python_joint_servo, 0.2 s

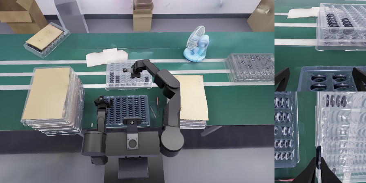R joints -80 10 84 -45 -64 57 59, 578 -14 224, 8 28 -96, 99 5 10, 8. L joints -4 -5 2 104 6 -1 -32, 444 229 107, 92 -1 -38, 0 -100 2, 99. Camera -145 -7 1360, 46 -3 -89, -4 -100 1
right.servo_j([-1.404, 0.166, 1.464, -0.782, -1.121, 0.994, 1.026])
right.gripper.move(0.008)
left.servo_j([-0.076, -0.079, 0.040, 1.817, 0.104, -0.013, -0.567])
left.gripper.move(0.099)

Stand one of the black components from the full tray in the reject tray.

right.servo_j([-1.410, 0.120, 1.473, -0.629, -1.012, 1.045, 0.921])
right.gripper.move(0.003)
left.servo_j([-0.075, -0.083, 0.044, 1.819, 0.109, -0.015, -0.570])
